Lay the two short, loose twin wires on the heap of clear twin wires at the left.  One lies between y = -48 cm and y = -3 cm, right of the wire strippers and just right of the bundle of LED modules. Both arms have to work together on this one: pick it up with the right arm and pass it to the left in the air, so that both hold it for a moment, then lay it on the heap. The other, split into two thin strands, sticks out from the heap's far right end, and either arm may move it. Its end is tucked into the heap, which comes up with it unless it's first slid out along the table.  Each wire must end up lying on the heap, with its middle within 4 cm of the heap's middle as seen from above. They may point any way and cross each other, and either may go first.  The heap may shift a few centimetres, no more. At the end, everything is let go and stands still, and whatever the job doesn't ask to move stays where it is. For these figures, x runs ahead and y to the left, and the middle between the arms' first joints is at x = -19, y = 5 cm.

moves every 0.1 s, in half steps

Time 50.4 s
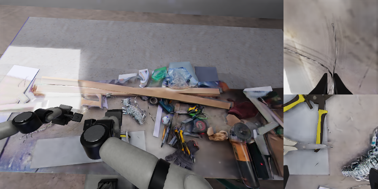C567 R475636265499600498497502600089e533548217 L401668283501600500481500402008e346576229

L499474498
L496490493
L500496494
L500500494
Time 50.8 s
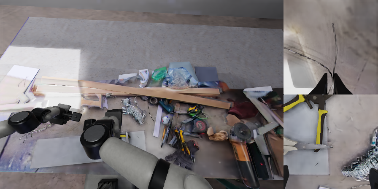C567 R475636265499600498497502600089e533548217 L401666283500600500482500402008e346574229

L500500494
L500500494
L500500494
L501498498
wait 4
L485500496
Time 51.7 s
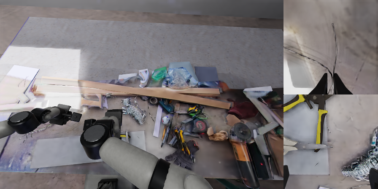C567 R475636265499600498497502600089e533548217 L400665282500600500482500402008e345573228

L469500491
L432498482502502501494
L407494477
L380494469
